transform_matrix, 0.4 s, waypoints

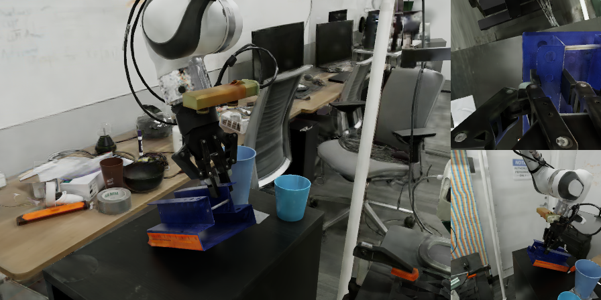R 461 7 137, -44 7 -90, 26 96 -5, 27. Camera 81 565 475, 51 -78 -36, -83 -55 0
matrix: -0.861 0.264 -0.436 0.461 0.260 0.963 0.069 0.007 0.438 -0.054 -0.898 0.137; gripper: 0.027

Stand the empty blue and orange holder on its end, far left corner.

matrix: -0.711 0.250 -0.658 0.507 0.183 0.968 0.169 0.009 0.679 0.000 -0.734 0.193; gripper: 0.000
